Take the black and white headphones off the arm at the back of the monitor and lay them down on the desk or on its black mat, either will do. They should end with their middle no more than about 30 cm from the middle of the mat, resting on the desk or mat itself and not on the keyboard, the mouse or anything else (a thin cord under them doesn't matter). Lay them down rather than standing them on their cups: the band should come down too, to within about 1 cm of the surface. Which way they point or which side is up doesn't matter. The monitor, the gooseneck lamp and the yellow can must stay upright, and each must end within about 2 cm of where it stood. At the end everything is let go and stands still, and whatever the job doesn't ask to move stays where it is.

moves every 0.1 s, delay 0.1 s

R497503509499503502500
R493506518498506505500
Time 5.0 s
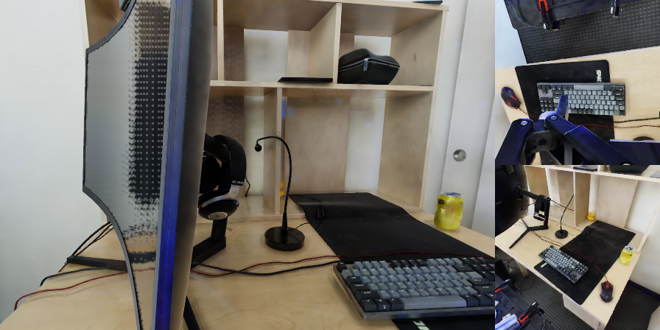C510 R555474298526597504404525507088e599419195

R488510531496510509500
R484513540495514512500
R484511540494514511500
R482510542494515512500
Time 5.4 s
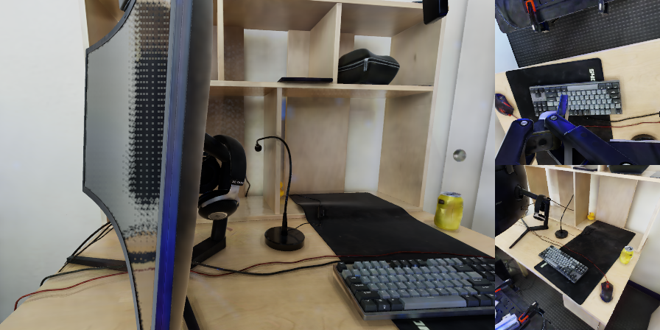C510 R553478305519598500403519514088e597417200

R479509544494515512500
R479507542494515512500
R479508544494515513500
R478509545494516513500
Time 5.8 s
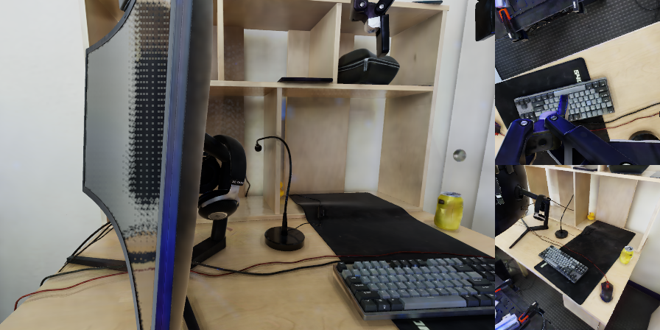C510 R548482316508599493404510526088e594412213

R480508543494515512500
R479508544494515512500
R479508546493516513500
R480507544494515512500
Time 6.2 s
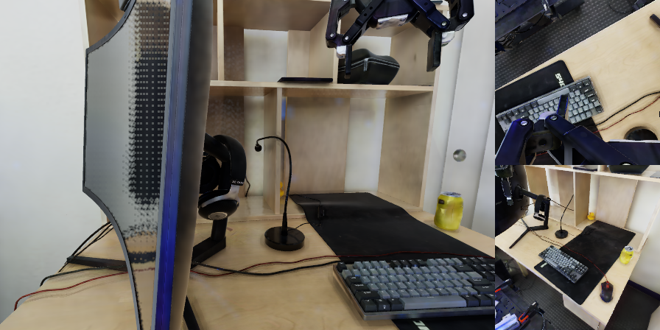C510 R544486328496599488408501538088e593410225

R480508546494516513500
R479509547494516513500
R480508544494515512500
R480508545494515512500
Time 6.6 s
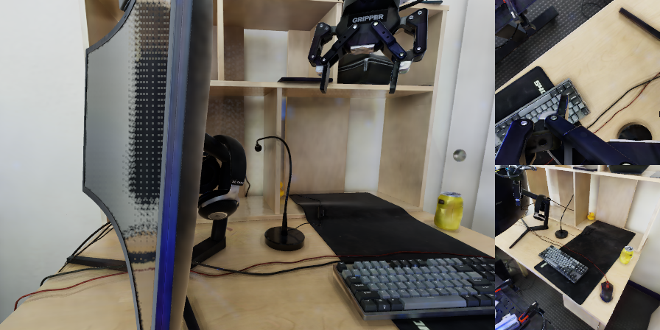C510 R539490340482597485414492551088e593410238

R479508547493516513500
R480507545494515512500
R481508547494515512500
R481509548493516513500
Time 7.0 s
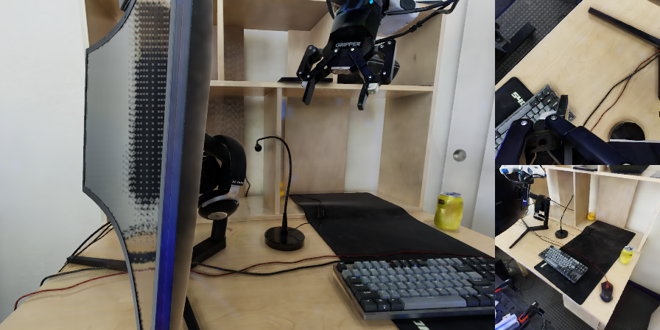C510 R534494351469594483423486563088e593411250

R481508545494515512500
R481508547493515513500
R481508548493516513500
R482507546494515512500
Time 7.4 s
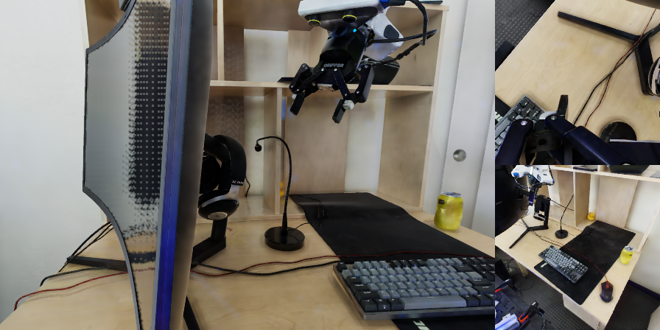C510 R529498363456589484434481573088e594414261

R482508547494515512500
R481508548494516512500
R482507546494515512500
R484507542494514511500
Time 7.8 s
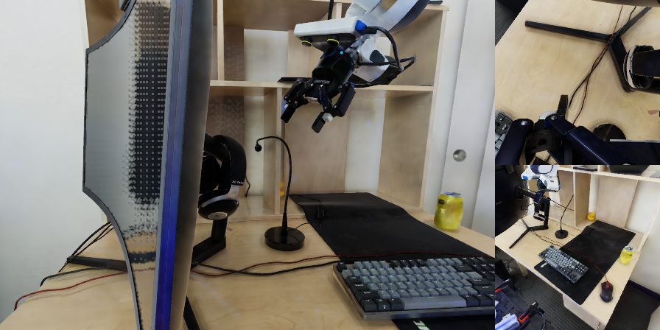C510 R525502375445582487447478582088e594419272

R486505537494512510500
R488503532495510508500
R490500528496509507500
R492499523497508506500
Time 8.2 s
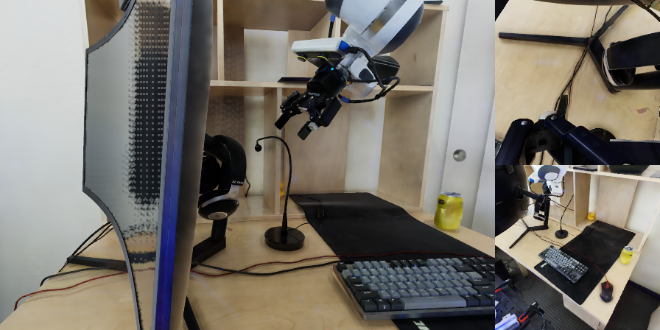C510 R521505384437577489458478588088e594423279

R493497519497506505500
R494497516497505504500
R495497515497505504500
R495498515498505504500
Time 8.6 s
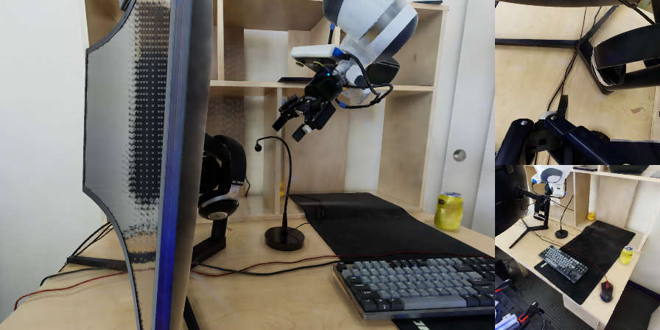C510 R520506388434574491462478590088e595425282

R495498515498506504500
R495498514498505504500
R496497511498504503500
R497496508498503502500
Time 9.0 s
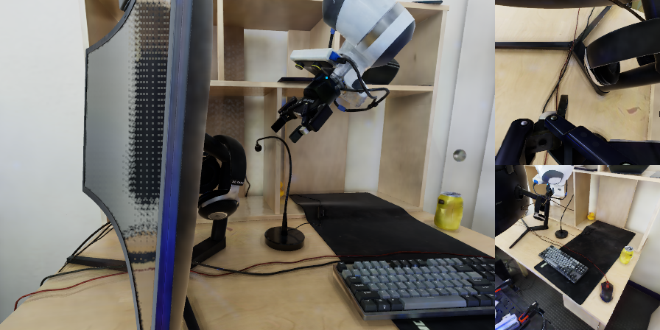C510 R519507391432573492465478591088e595427284

R497496507498503502500
R498495506498503502500
R498495505498503502500
R498496504
